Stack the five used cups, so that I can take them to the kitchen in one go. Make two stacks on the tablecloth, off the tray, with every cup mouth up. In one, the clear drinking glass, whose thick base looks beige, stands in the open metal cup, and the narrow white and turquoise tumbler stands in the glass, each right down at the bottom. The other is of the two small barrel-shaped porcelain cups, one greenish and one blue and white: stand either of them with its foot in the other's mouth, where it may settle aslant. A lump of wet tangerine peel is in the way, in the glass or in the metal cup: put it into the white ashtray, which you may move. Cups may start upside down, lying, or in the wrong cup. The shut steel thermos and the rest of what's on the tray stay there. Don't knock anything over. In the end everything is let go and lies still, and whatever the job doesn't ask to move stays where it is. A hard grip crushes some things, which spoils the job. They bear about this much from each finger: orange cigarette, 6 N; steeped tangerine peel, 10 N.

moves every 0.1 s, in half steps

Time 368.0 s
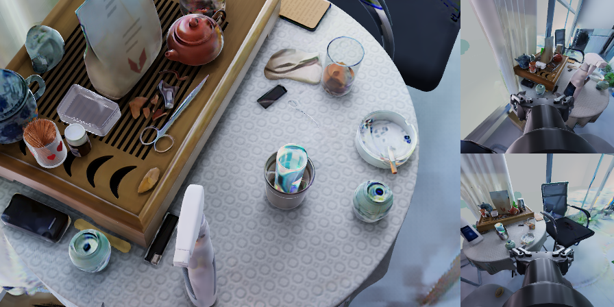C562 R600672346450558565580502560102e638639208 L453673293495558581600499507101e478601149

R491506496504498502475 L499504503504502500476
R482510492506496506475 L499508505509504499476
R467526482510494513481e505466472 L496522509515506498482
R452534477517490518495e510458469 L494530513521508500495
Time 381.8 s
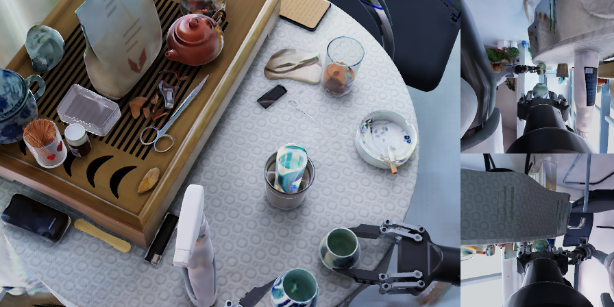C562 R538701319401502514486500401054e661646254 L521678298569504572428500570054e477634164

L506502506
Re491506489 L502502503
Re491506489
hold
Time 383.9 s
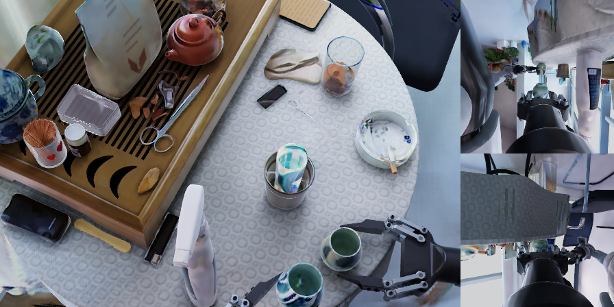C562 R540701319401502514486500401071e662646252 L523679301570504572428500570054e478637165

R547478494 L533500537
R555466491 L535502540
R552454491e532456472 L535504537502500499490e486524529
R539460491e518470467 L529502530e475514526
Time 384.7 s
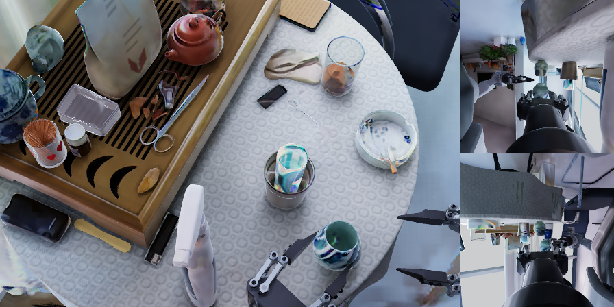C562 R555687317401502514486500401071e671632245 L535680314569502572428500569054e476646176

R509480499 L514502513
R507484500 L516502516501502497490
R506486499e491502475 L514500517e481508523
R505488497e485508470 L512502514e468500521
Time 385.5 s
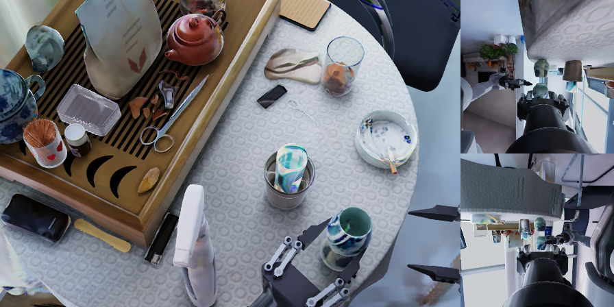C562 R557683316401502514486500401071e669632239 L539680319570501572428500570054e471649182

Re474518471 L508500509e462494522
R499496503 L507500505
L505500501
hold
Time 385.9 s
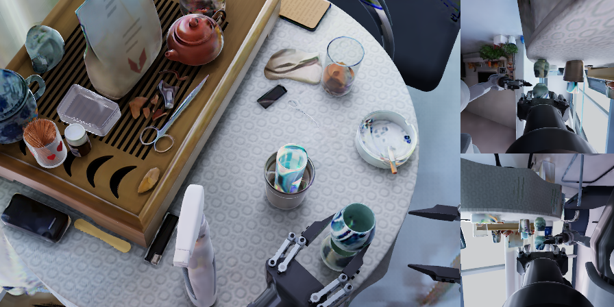C562 R557683317401502514486500401071e667634236 L541681320570501571429500570054e467648184

hold
hold
hold
hold
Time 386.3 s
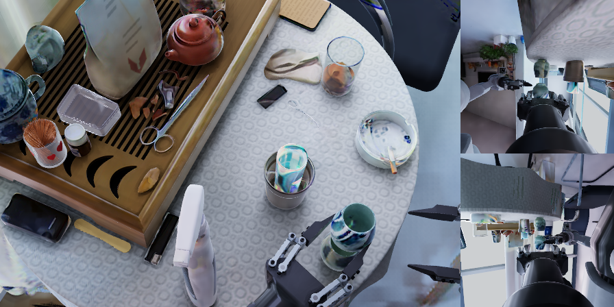C562 R557683317401502514486500401071e666634236 L541681320570501571429500570054e467648184

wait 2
L499508503
L498518504
L499516503
L500514500e477496516
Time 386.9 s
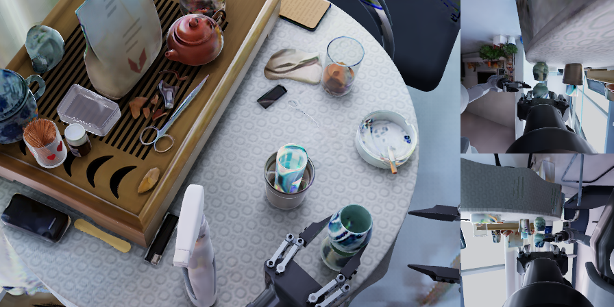C562 R557683317401502514486500401071e666634236 L540683321570501572428500570054e467649185

L502512499e471494517
L499516498
L500514500
L498512501
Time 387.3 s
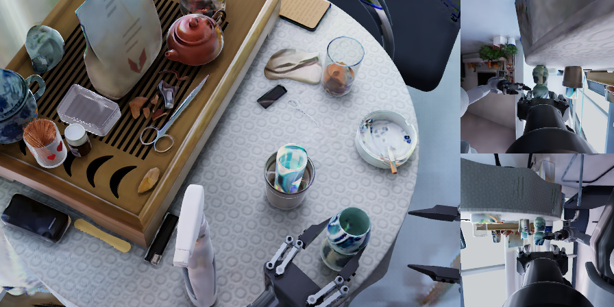C562 R557683317401502514486500401071e666634236 L540686321570501571429500570054e464649188

L502512499e485498513
L502512499e478496515
L501510497
L500510496
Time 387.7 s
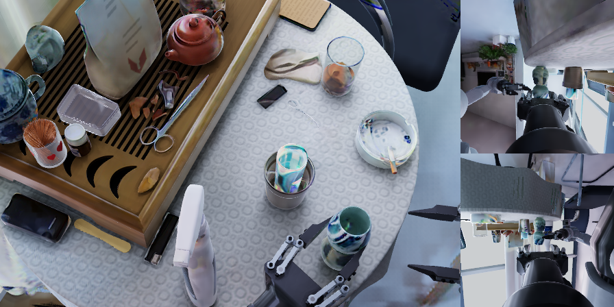C562 R557683317401502514486500401071e666634236 L540686321570500572428500570054e462649189

L500510496
L500508496
L500508496
L500508496
L501508497
hold
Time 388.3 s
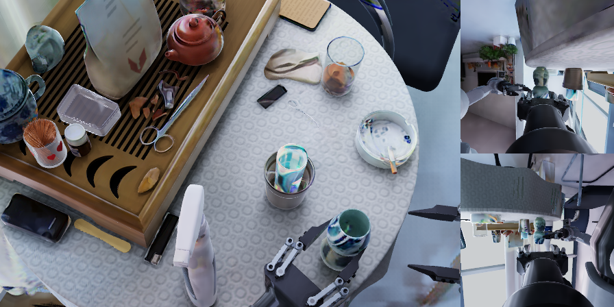C562 R557683317401502514486500401071e666634236 L540687321570501571429500570054e461648189

hold
R500500500500500500514 L500502500500500500518
R500500500500500500514 L498502501500500500518
R500500500500500500511 L498502501500500500516
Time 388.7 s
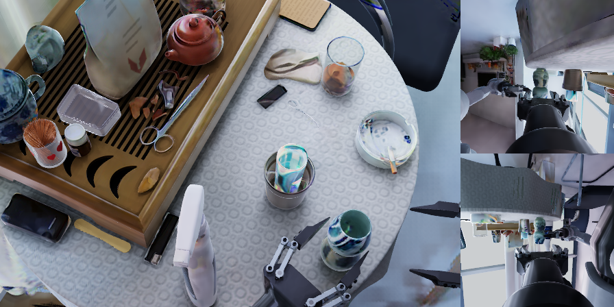C562 R557683317401502514486500401083e666634236 L540688320570501571429500570067e461648189

L501494502502500499506
L501494502
L501494502
L501496502
R501502513500504500500 L495492496
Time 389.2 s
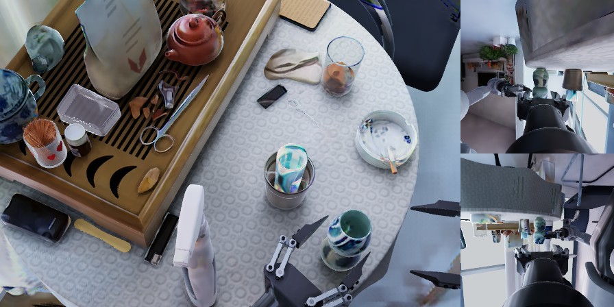C562 R557683317401502514486500401085e666635236 L540687320570501571429500570071e461648189

R499502526499506498500 L491488492
R499504554498512497500 L487478485498500501500
R499504570497516495500e484522504 L485468481497498502500
R499502554500514496500e485518502 L488472486e464466493
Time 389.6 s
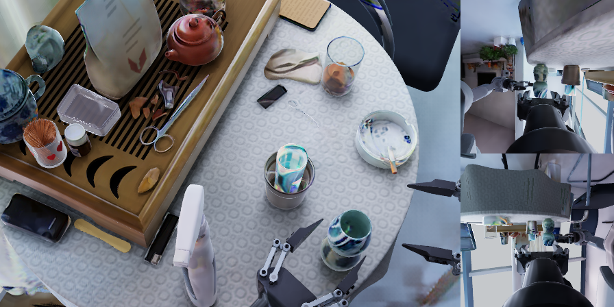C562 R557684327403505522478499403085e664638237 L538683318569502572428500569071e457643186

R497498555500514496500 L498470492493500504500e459466501
R497502566497516495500 L504468495486500508500
R498498577500516496500 L510456497486500508500
R497500575500516496500e504512535 L515456503484498512500
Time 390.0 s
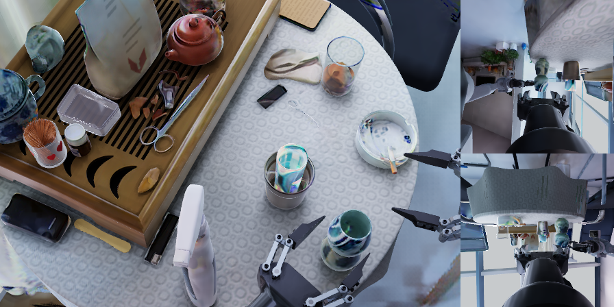C562 R557684340406509533467499406085e662641239 L538678317568514572427503569071e451637187

R498502577497518495500e510506541 L521460509480498514500e465478520
R497506571497516495500 L527456510481500511500e467488531
R495504572497516495500 L527460510479500512500
R496504574497516495500e503510542 L525462511480498514500
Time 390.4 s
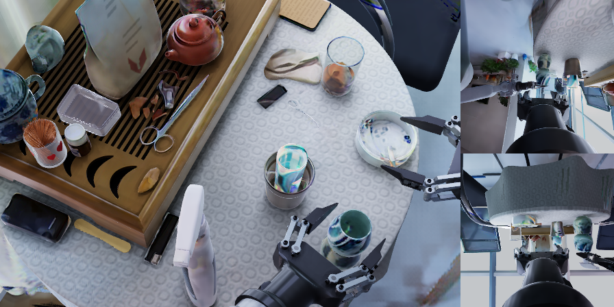C562 R556685355411514544455498410085e662644246 L542672319565533569426507566071e446636192

R496504574499516494500e509506548 L526458513482498513500
R498506573498516492500 L514468517482494513500e499534551
R496506574497516495500 L504478523484492512500e500534560
R496504574498516497500e497512548 L501486522483492514500
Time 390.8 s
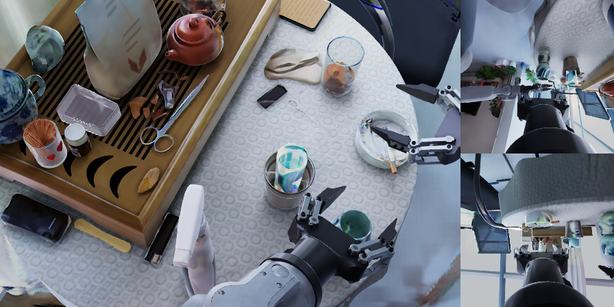C562 R556685370418518554445498416085e661647254 L543668323557549566422508562071e446642203

R496506574497516495500e501506555 L487498533482486517500
R498508573498516492500 L474504543483482519500e434476637
R498504552500512496500 L476512530488488516500
R499502535499508498500e502500531 L468520525487486517500
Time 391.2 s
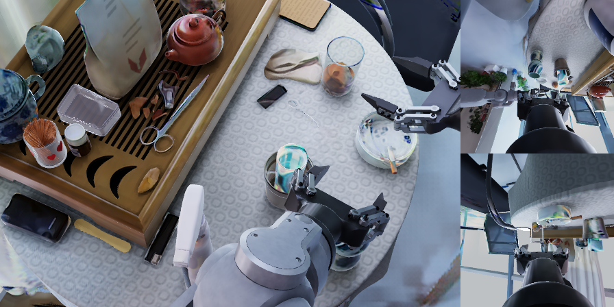C562 R555686383424521561437500422085e659649262 L538669331543562566414505551071e440643224

R501506530498508497500e510492533 L463524533480478518500e469466622
R500504521 L461514532482472517500
R499504505 L467512519481470511500
R503504501 L473508509481468506500e528518569
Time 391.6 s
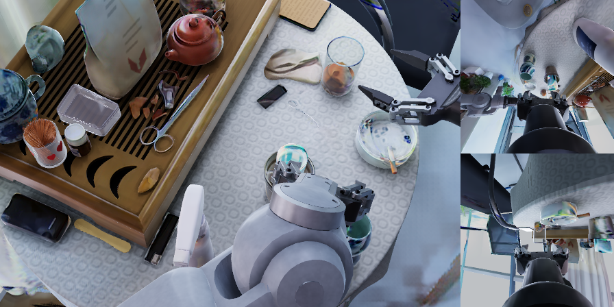C562 R555686386426522563435500424085e660648266 L530672335523575562405503531071e440642243

R503504501e514486513 L469502511482466505500e525508571
R503504501e516484516 L474502503484468504500
L477502504486472504500
L484500504489478502500e464410594
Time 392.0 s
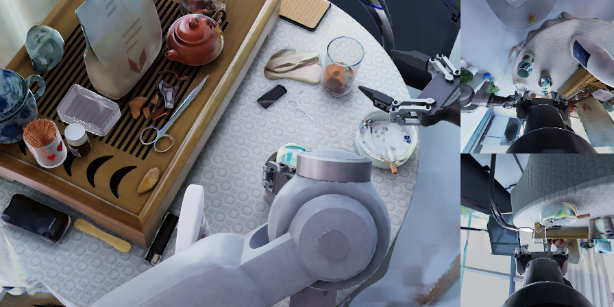C562 R555686386426523563435500424085e662647267 L526672336508582557400503509071e443639258

L481500506493482504500e457384594
L482506501491486505500
Re512486514 L484506500491488505500
Re513486515 L485504502493486504500e491424553
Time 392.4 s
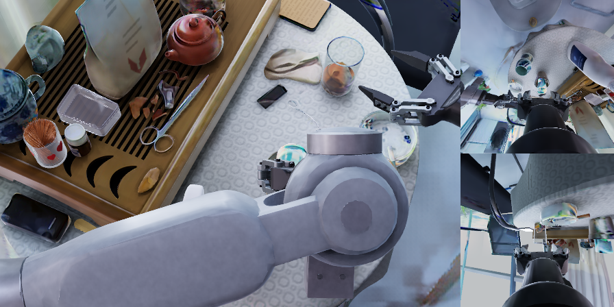C562 R555687386426523563435500424085e663646268 L523672336500585552400501498071e437621272

L489502502497492502500
L492502502497494502500
L490504499494490501500e502458527
L492500502497492502500e501464522
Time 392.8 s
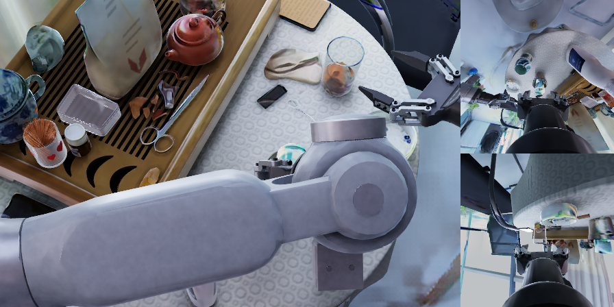C562 R555687386426523563435500424085e663645269 L521673336496587550400500492071e437612278

L495500503
hold
hold
hold
R490504510 L501514509
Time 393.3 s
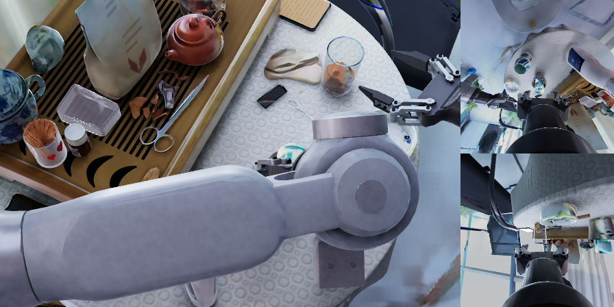C562 R555687386426523563435500424085e663646270 L521673337496587550400500492071e437610279

R479506519 L501526518
R461510529 L500544528e503482512
R452514537 L498554533e505476518
R457512534e472518544 L493548532
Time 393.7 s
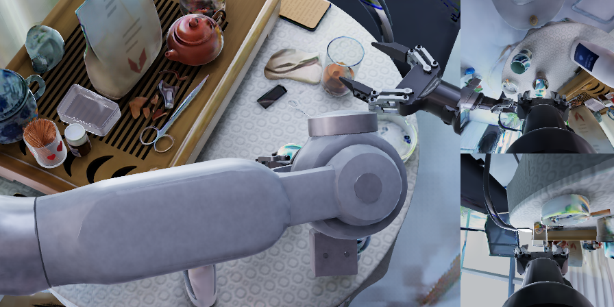C562 R547689392426523563435500424085e658650275 L521681342496587550400500492071e438608282

R468510528e482508540 L495540524
R479508516 L497526515
R488506511 L498518508e500476512
R493504504498498501460 L500508504500502500460e500474512
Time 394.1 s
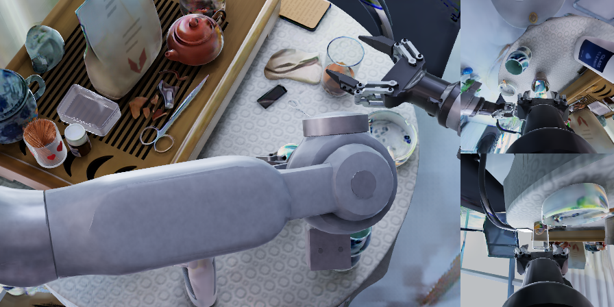C562 R544690395426523563435500424080e655651280 L521686345496587549400500491066e439608283

R496502500498498501460 L498500504500500500460
R497502499500500500460 L499500498500500500460
R499502498500500500460 L500500500500500500460
R499502498500500500460 L498500501500500500460
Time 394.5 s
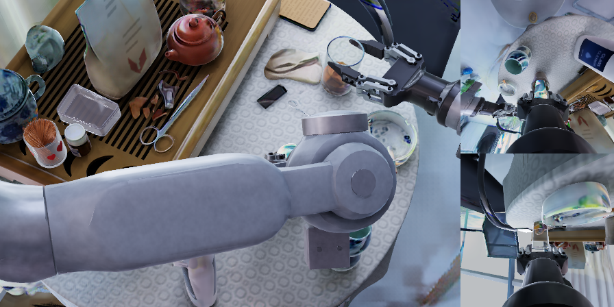C562 R544690396426523563435500424056e655651280 L521686345496587549400500492041e439606284

R499502498500500500460 L500500500500500500460
R499502498500500500460 L500500500500500500460
R499486498 L500492500
R499470498 L500482500
R500442500 L500454500
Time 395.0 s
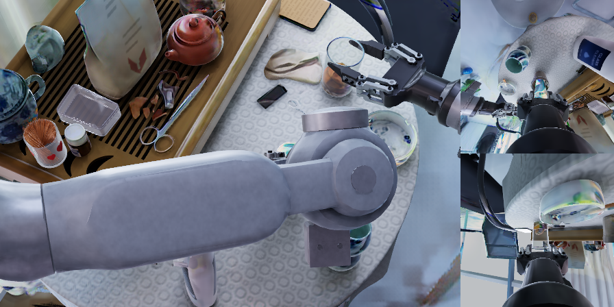C562 R543688395426524563435499424056e656651280 L521684345496587549400500491041e439605284

R500420504e527472515 L501434502e494440513
R499440505e521478513 L504432502e496430516
R497470502 L503448501
R497492499 L502464496
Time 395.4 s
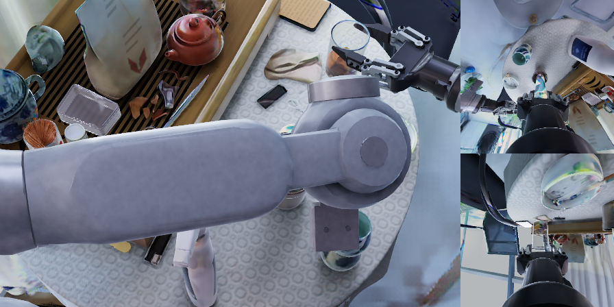C562 R544680395426523563435500424056e659648281 L521673345496587549400500491041e438595286

R498492501 L503468501e500450507
R498492501 L503480501e503446510
R498492501 L501484502
R500494500 L501488497
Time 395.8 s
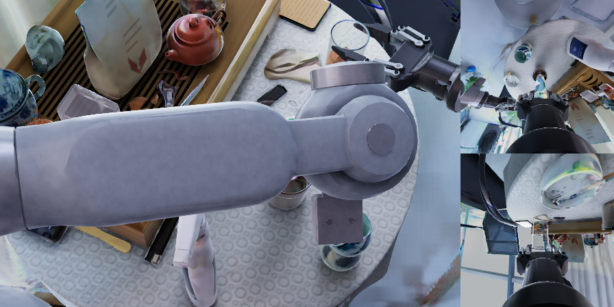C562 R543680395426523563435500424056e659648281 L521668345496587549400500491041e438587287

R501494502 L502484499e503458505
R501496502 L502484499e506450506
L500486500
L501490497
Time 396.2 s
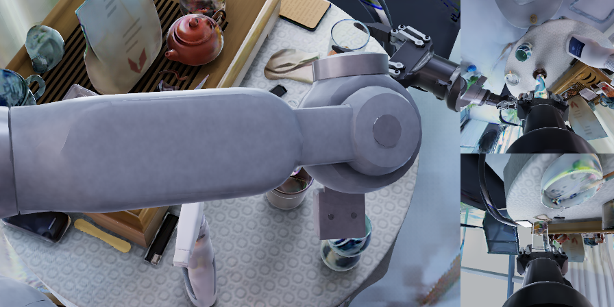C562 R543679395426523563435500424056e659647281 L521666345496587549400500491041e439580288

L502490499e505466501
L502488499e506458503
L500494500
hold
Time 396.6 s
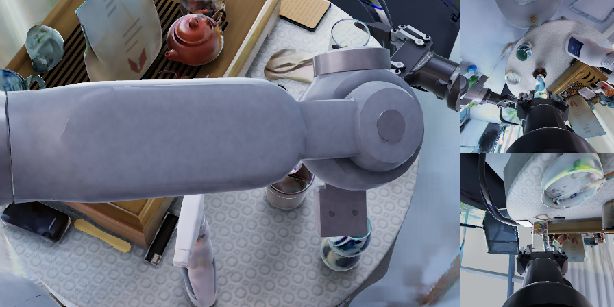C562 R543679395426523563435500424056e659647281 L521664345496587549400500491041e439576288

hold
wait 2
R500502496494500501490 L496498500
R502502492490502503490 L489496502
R504504484482504505490 L471496503500502500490
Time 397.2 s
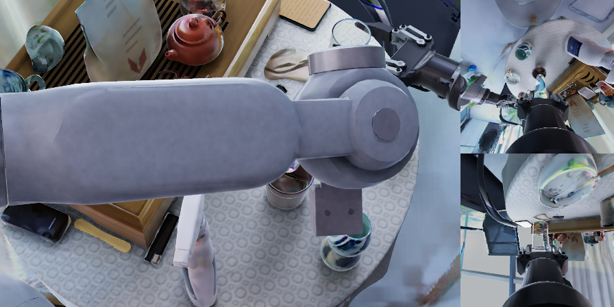C562 R544679394426525562435495425056e659647281 L519664345496587549400500492041e438575286

R507510475474504508490 L461494504e474476462
R507508468469506511490 L447492508500502500490e468474452
R511508466466508513490 L442490508500504500490
R509508463464506514490 L438492508501504502490
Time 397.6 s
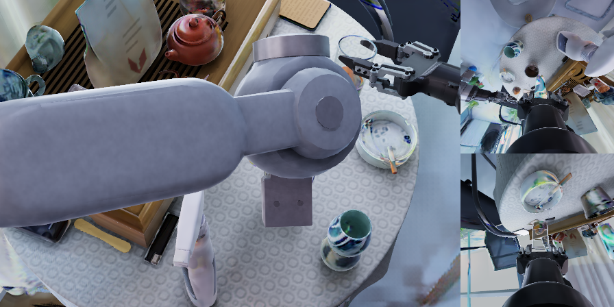C562 R546681388426533559433472432056e661647277 L509662347498587550400500495041e431572276

R507508464464506514490 L442490508
R510510465464508514490 L448492507500502500490
R509510463464508514490 L452492509e474510450
R509510460466506513490 L463494508500502500490e482512464
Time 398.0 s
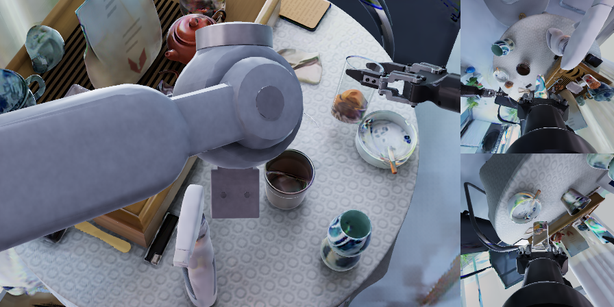C562 R548683381426540554433449446056e661647272 L499661348499587550400500497041e426572266

R509508460466506513490e512490484 L478496506
R510510462464508514490e517484490 L489498504
R512512461463506512490 L495498503
R511512459463506512490
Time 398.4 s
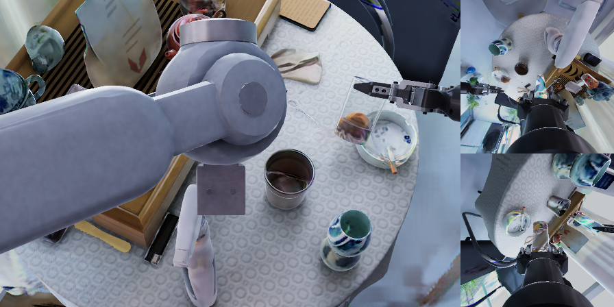C562 R550684374424546546437431465056e664645269 L497660348499587549400501497041e425572264

R510510462465506511490e524476498
R509510463466506513490e532466507
R513514463465506511490
R510516462463506512490
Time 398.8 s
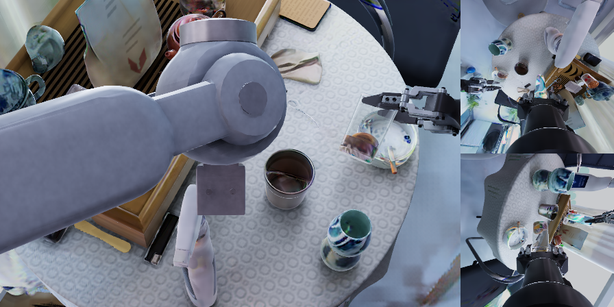C562 R552686366422550537443419488056e668640269 L497660348499587549400501497041e425572264

R510510465464506514490e528466509
R511512471464508514490e533458518
R515522470464506509490
R510524478462506510490
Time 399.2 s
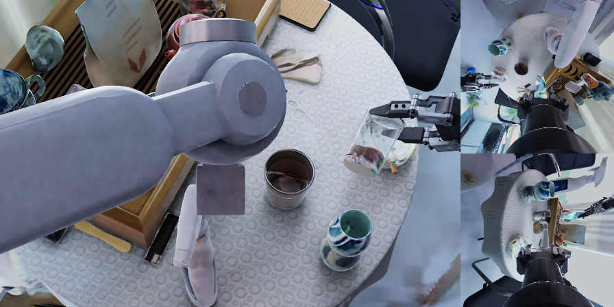C562 R554687361419551529451414514056e672635272 L497660348499587550400500497041e425572264

R507524489463506512490
R505520501465508511490e509480536
R506520506465508511490e509478543
R508518509465506511490
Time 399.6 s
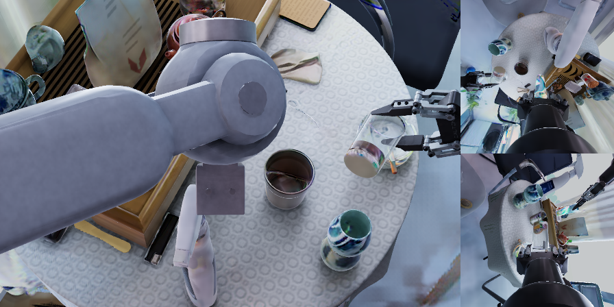C562 R554690361415549520461416538056e673633277 L497660348499587550400500497041e425572264

R507518508463506512490
R508514509463506512490
R506512510464506514490e495496531
R506512510466508513490e495496528
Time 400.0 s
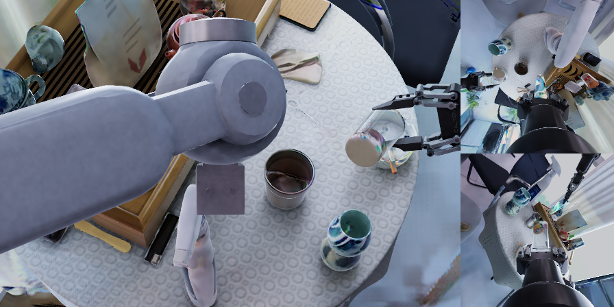C562 R555691362411544512471426561056e671633283 L497660348499587550400500497041e425572264

R508514509467508510490
R506510506481504506490
R506508506482504505490
R501504502475504509490
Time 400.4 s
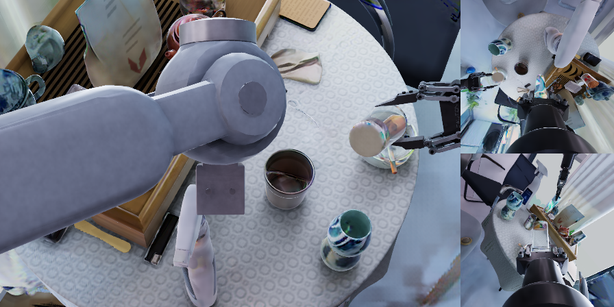C562 R556692364409541507477437574056e670634286 L497660348499587550400500497041e425572264

R503508505475504509490
R503508505479504507490
R501506502485504506490
R499506503490502503490
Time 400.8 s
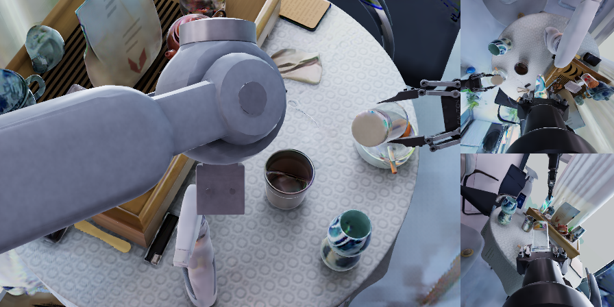C562 R557693365408538505482446582056e669635288 L497660348499587550400500497041e425572264

R499506498
Re494510494
Re495510491
hold
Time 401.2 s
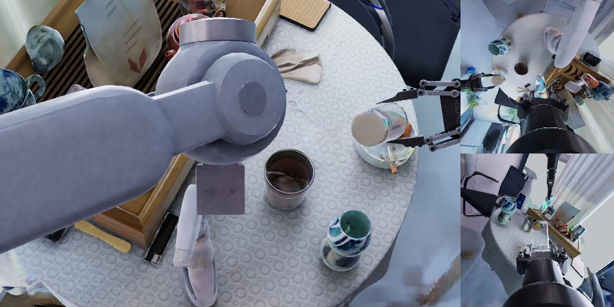C562 R556693365407538504482447583056e668636288 L497660348499587550400500497041e425572264

hold
hold
hold
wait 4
R500496500506500499490
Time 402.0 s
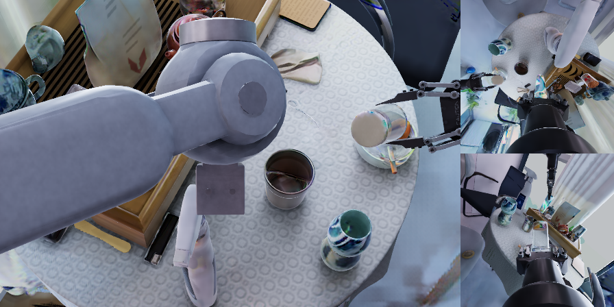C562 R556693365408538505482447583056e668636288 L497660348499587550400500497041e425572264

R500494500511498498490
R498484497519496496490
R501480497528496493490
R499472494534494492490
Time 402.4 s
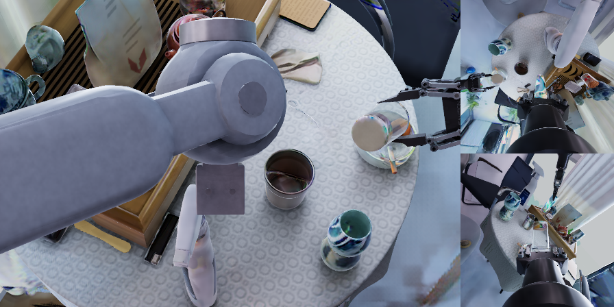C562 R557692365409541509478435573056e670635285 L497660348499587550400500497041e425572264

R496470493536492491490
R493468492538490494490
R490468490537488497490
R483470487537486500490
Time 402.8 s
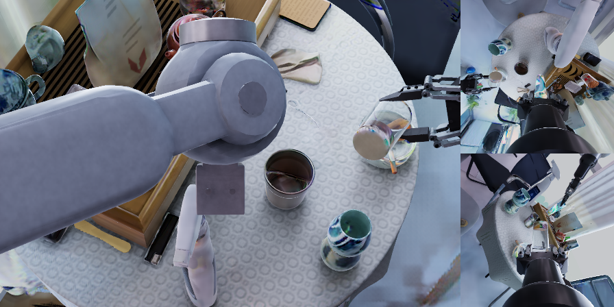C562 R556687364410542514470419550056e672633281 L497660348499587550400500497041e425572264

R479468487537484504490
R475470484534484506490
R476472486534484506490e504494502
R476470486536484507490e508486509
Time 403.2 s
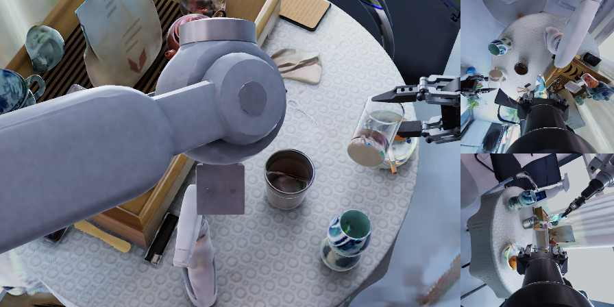C562 R552681361407535513469408524056e671635279 L497660348499587550400500497041e425572264

R478476482535482505490
R474474483535482505490
R473472485535482505490e505486520
R474468487535482505490e508480526
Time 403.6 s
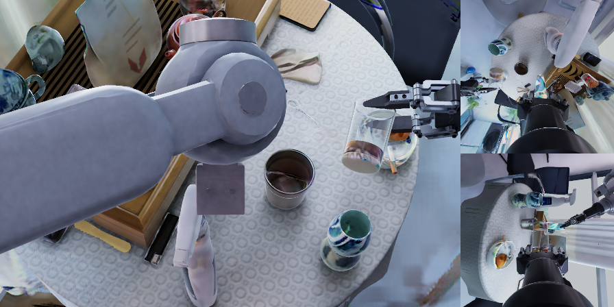C562 R547677358405529510470405495056e671633282 L497660348499587550400500497041e425572264

R479474487535482505490
R476474486534482506490
R474474487534482506490e506478531
R475474489536484507490e511468540
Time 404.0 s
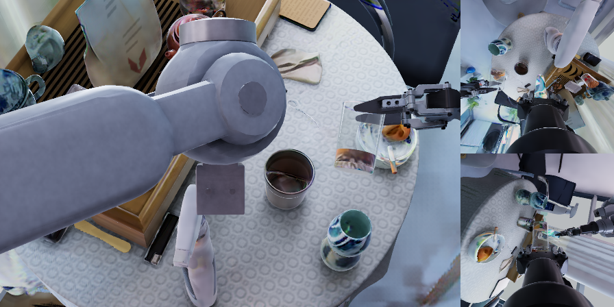C562 R542672356403524504476409467056e672632286 L497660348499587550400500497041e425572264

R479482487537484504490
R475484484535484505490
R471480486535484505490e496490530
R471480486535484505490e496488533
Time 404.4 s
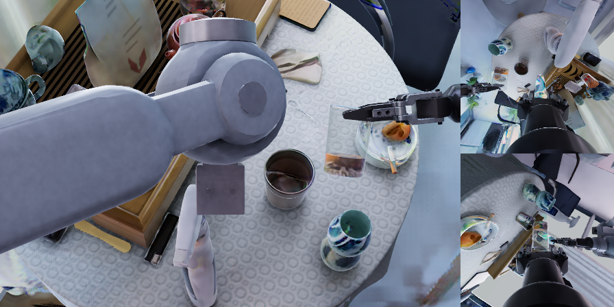C562 R537669353402521499484420442056e671630291 L497660348499587550400500497041e425572264

R476482486537482504490
R473482485538482506490
R472482488538484506490
R472482488535484505490
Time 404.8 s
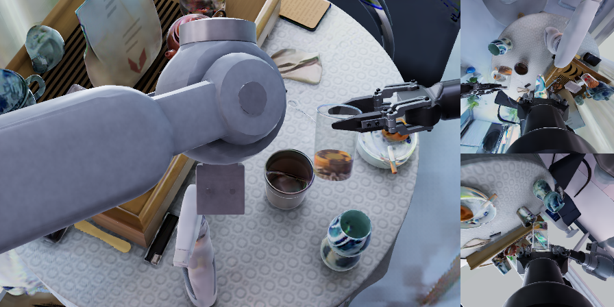C562 R533666350402520492495439421056e669630295 L497660348499587550400500497041e425572264

R472480488535484505490
R471480486536484507490
R473482485536482507490
R473486485536482507490
